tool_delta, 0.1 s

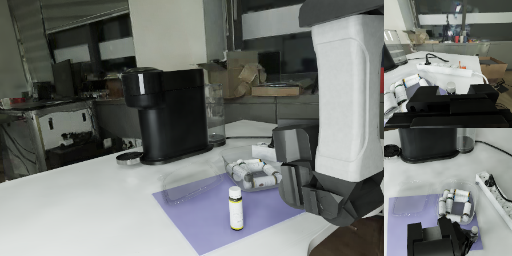R 234 251 511, 50 10 86, 87 -1 -50, 20. Camera 294, -2 22 97, 100 9 0

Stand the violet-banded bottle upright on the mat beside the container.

R496505498498500499489
